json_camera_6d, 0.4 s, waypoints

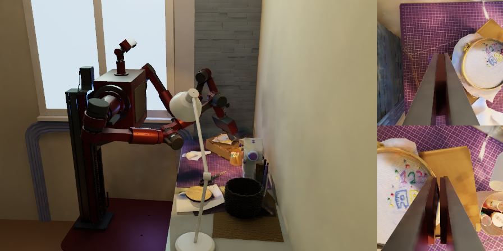R 239 69 1972, 40 75 52, 48 31 -82, 3. L 218 -42 2077, 41 89 21, -11 28 -95, 0. Camera 852, 0 -94 -34
{"right": {"position": [0.239, 0.069, 1.972], "rotation": [0.777, -0.581, 0.241, 0.485, 0.309, -0.818], "gripper": 0.003}, "left": {"position": [0.218, -0.042, 2.077], "rotation": [0.906, -0.365, -0.214, -0.113, 0.278, -0.954], "gripper": 0.000}}

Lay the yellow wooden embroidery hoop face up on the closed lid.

{"right": {"position": [0.240, 0.081, 1.978], "rotation": [0.779, -0.581, 0.238, 0.480, 0.308, -0.821], "gripper": 0.000}, "left": {"position": [0.218, -0.042, 2.077], "rotation": [0.906, -0.365, -0.214, -0.113, 0.278, -0.954], "gripper": 0.000}}
